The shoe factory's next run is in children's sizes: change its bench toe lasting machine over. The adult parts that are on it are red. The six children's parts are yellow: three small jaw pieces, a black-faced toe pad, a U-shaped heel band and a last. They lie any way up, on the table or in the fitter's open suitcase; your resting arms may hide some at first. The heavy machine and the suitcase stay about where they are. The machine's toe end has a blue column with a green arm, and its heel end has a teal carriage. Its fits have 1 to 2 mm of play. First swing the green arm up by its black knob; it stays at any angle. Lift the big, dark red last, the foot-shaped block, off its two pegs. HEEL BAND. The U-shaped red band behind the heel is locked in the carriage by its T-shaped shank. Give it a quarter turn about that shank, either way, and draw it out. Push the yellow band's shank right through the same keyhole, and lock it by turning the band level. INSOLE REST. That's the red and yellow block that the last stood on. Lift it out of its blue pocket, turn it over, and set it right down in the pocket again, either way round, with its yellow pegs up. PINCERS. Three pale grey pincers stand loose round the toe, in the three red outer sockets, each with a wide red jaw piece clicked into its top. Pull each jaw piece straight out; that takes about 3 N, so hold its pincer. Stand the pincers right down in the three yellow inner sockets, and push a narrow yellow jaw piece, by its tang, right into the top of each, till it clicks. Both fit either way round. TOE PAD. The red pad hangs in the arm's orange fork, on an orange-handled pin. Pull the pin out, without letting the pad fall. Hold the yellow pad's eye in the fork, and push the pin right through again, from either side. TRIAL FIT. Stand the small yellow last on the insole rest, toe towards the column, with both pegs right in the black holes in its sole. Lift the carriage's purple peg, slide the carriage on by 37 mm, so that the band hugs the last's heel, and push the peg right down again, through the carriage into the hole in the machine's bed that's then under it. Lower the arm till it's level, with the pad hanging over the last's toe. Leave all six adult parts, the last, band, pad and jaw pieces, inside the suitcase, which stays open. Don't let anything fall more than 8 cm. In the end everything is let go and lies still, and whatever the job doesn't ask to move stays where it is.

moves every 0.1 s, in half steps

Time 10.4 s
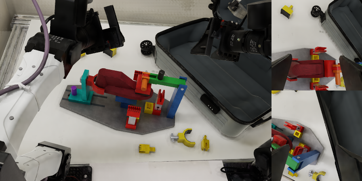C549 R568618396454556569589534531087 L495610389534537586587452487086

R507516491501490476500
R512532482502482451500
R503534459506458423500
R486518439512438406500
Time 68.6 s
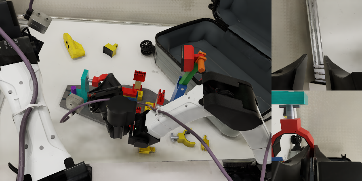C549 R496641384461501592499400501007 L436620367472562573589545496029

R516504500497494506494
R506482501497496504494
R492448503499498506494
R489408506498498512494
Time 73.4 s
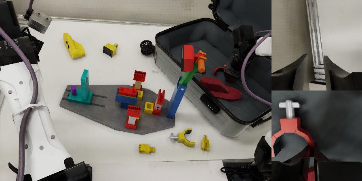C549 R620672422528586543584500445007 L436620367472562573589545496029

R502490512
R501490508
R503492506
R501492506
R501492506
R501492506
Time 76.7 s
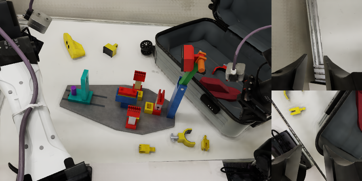C549 R594636352461589523531489595040 L436620367472562573589545496029

R409568435490408532500
R399580469490434530500
R394588492491452527500
R409590502490472517500
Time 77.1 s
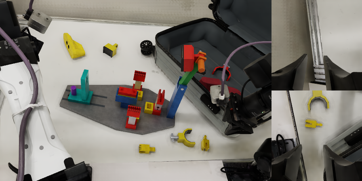C549 R584648347451587506500494600040 L436620367472562573589545496029

R426590506491488509500
R441576500493494507500
R453566494493498507500
R464558491495500507500
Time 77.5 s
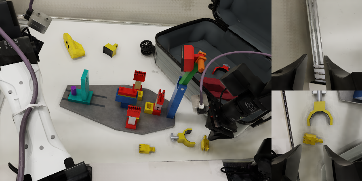C549 R576659349451587501496496600040 L436620367472562573589545496029

R470554488495500505500
R481550480490496501500
R489548475488494498500
R495538476488496500500
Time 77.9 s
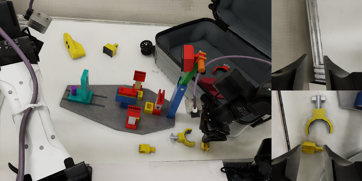C549 R573664349451587501495496600040 L436620367472562573589545496029

R501532474490496499500
R503524475490498501500
R501518478490498501500
R501516478490498501500
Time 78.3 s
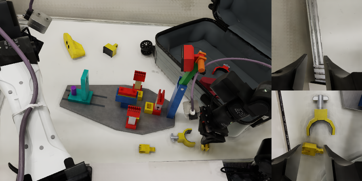C549 R573666348452587500494497600040 L436620367472562573589545496029

R503518477490498501500
R501516480490498501500
R500510482492498501500
R494500489494498503500
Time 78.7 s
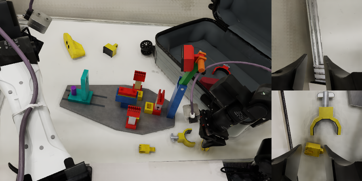C549 R574668346453588498494499600040 L436620367472562573589545496029

R495498493
R497498496
hold
hold
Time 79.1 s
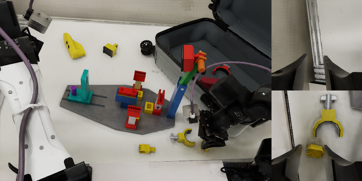C549 R573668345451587496493501600040 L436620367472562573589545496029

hold
hold
R487506508503500504500 L531506508495520493500
R472512516505502509500 L562512514490540485500
R468524514505502509493 L611516518482564472500
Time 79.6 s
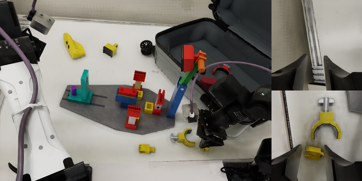C549 R572668346449586497494500600040 L440621367479564574590542489029

R469536508503502506493 L648512519477584461500
R480538499500500500489 L677496511473596449507
R487536496499500496494 L693486495470602441507
R494524499 L699470476469600435513
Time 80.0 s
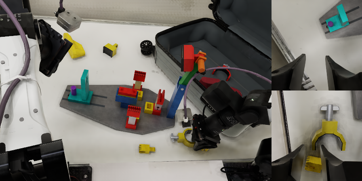C549 R569673345449586495493501600029 L458621371518572567585524452036

R496514503 L698456460471598431508
R499506508 L691442447470590427514
R501504508 L682428440470582425508
R503506508 L664426442471570431508
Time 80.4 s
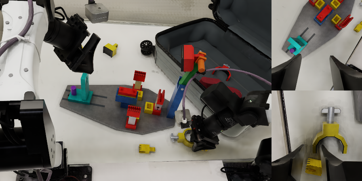C549 R568674345449586495493502600029 L487615369567566534553489416051

R503506506 L649428448472560437500
R505506505 L622450460473542451500
R505506505 L601468473477528463500
R504504503502500498471 L574486482483514478500
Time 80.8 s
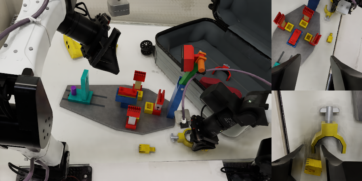C549 R569675345450586496493501600024 L504610365583555511530473409053

R502502502500500498471 L556496495490506487500
R502500500500500500482 L544506496493500491500
R502500500500500500494 L536510495491500493500
R508478497498500498494 L529510490491500495500
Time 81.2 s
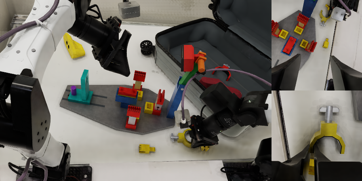C549 R569675346450587496493500600007 L510611365585553508527469409053

R513456492497498494494 L524506485491502495500
R513436492 L516506486492502497500
R506416497500500498494 L510502487494500497500
R493428505503500504494 L507498489
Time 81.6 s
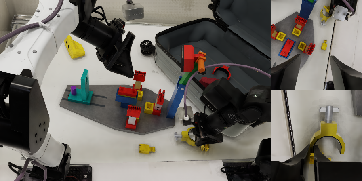C549 R570670345452588495494502600007 L512612364585552506527468409053

R489452508503500506494 L505498489
R490478515521482503494 L504500487
R487488524539466505494 L502500488
R471470524560442510494 L502500488
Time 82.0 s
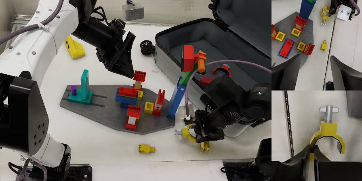C549 R570666346452588499486494599007 L512612364585552507527467410053

R456454518575424518494 L503500492
R424410520586418527494 L503500494
R398374525591420532494 L501500496
R380356538592432528494
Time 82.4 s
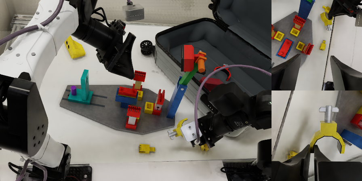C549 R561658346444582508452460578007 L512612363585552506527466410053

R363340550592442526494
R360336567595460520494
R365338578597474514494
R381354592597490503494
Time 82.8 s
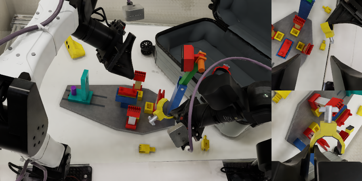C549 R544643351436574521440435546007 L512612363585552506527466410053

R394362599598504497494
R419382589586512497494
R439404573574516492494
R462428545552512497494
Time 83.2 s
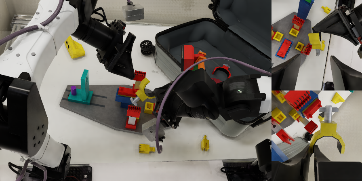C549 R531633362442566548434428519007 L513612363586551506526466410053

R471436524534506502494
R478440513521502509494
R481442509514502512494
R483446508510502513494
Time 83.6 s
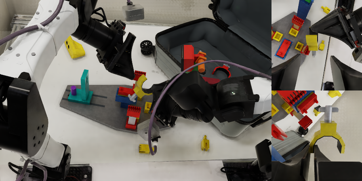C549 R529631364445562556430429511007 L513612363586551505526465410053

R483450508508502513494
R483452506508502513494
R485452506508502513494
R485458506508502511494
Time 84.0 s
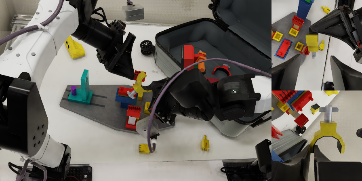C549 R528628365444560557432427510007 L513612363586551505526465410053

R490472503505502507494
R496488501
hold
hold
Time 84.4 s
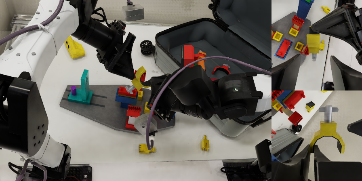C549 R527624365442557559435425509007 L513612363586551505526465410053

R502504500
hold
R502504500
R502504500
hold
R502504500
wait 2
L509504509504498503500
L516508518509496505500
L527514519508496503496
L531522518506494503500
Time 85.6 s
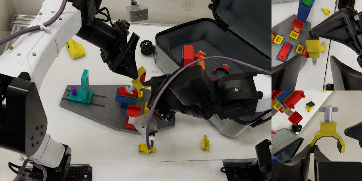C549 R527624365442557559435425509007 L516612364586551505525467409051

L527530509503496504493
L523528503503496506500
L512516502505496505500
L505510505504494503500
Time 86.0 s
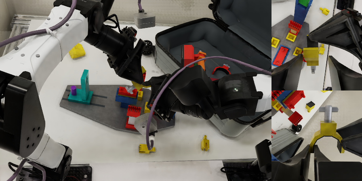C549 R527624365442557559435425509007 L519616363586552503523466409046

L499504508504494503500
L497506508504494503500
L497506506504494503500
L497506506504494503500
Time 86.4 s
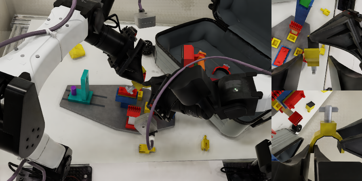C549 R527624365442557559435425509007 L519616363586552504524467409046

L497506504503494504500
L499502504
L500502502502498502460
L500502502500500502460
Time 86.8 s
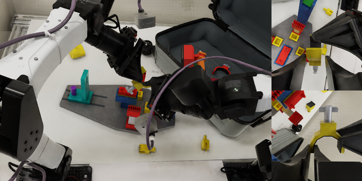C549 R527624365443557559435425509007 L519616364585553507527468409029

L500502500500500500465
L500500498500502500476
L500500498500502500476
L500500498500502500476
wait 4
R500502500500500500516
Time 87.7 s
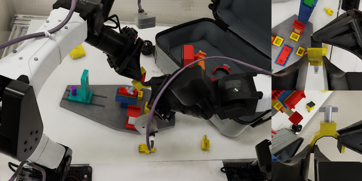C549 R527624365443557559434425509007 L519617364585553507527468409024

R500502500500500500516
R525494491497504496515
R550490483495508495500
R567474469495508495500
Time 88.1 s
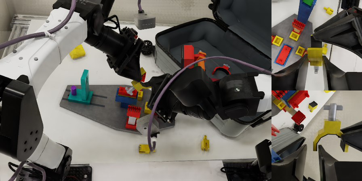C549 R529625364444559558433427510022 L519617364584553506527468409024

R573454456496508501500
R549452459500504502500 L486522520513506519490
R520458469504500503500 L473546538525512537490
R502468486504500503500 L451568571543520565490
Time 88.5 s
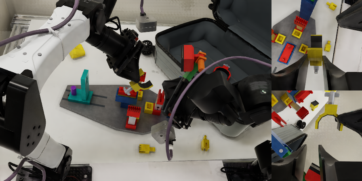C549 R535621357443560556433427509022 L518621366580560505526474407024

R497472496505502505500 L436576595555528583490
R498470500505504505500 L427570617560540589490
R498470502505504505500 L422564627558548591490
R498472502505504505500 L425566605540552575490
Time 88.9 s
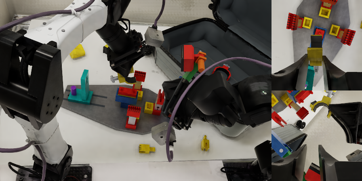C549 R535621357443560556432427509022 L512631379558581509514501401024

R498472500505504505500 L433568573520554560490
R498474500503504506500 L436566521500544542490
R500484500 L440562486486536530490
R502496502 L441536467484520518490
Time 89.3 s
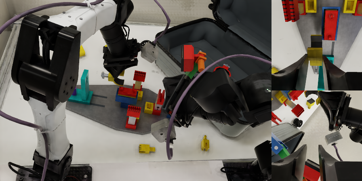C549 R535616357442557558435425508022 L504642386539592501488506401024

R502504502 L444522457485510512490
R502504502 L448516458487502510490
R500504500 L454512460489498509490
L466500472495496509490
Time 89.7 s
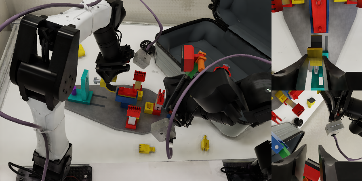C549 R535616357442557558435425509022 L499646383536593494485500401024

L475492481499496506490
L480492486499496506490
L480496486499496506490
L480496486499498506490
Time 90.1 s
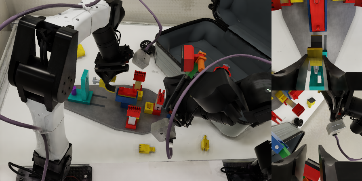C549 R535617357442557558435425509022 L499645382536593495485500401024

L480496488499496506490
L482496488
L489498491
L493500495
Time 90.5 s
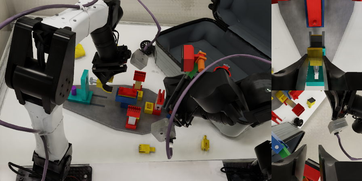C549 R535617357442557558435425509022 L497644381534594495486500401024

hold
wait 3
L498500502
L493500505501498496490
L495500505
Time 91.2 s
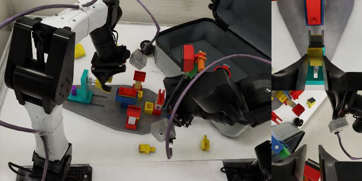C549 R535617357442557558435425509022 L495644381533594495487499401024

L497500504
L504496503
L508496503
L508496503
L508496503
L503496504
